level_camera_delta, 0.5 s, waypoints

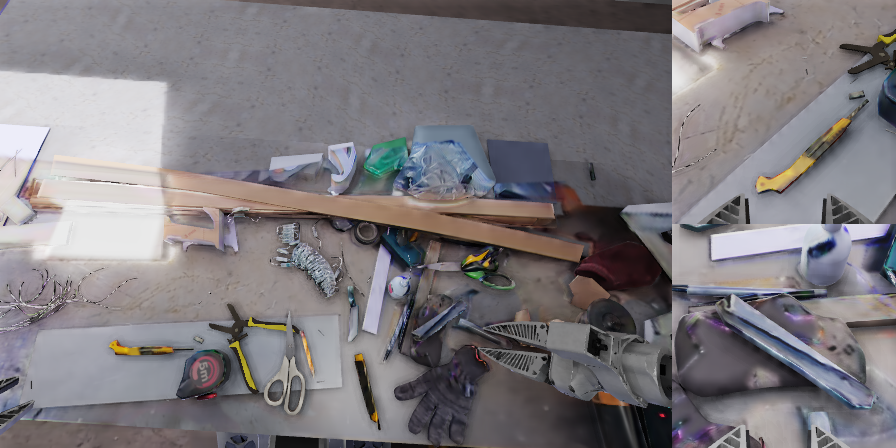R 310 612 21, -44 88 19, 41 0 91, 29. L -462 552 -61, 46 74 48, 72 0 -69, 38. Camera 706, 3 92 38, 100 -4 0

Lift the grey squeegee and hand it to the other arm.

R569503498502506502501 L500500500500500500499
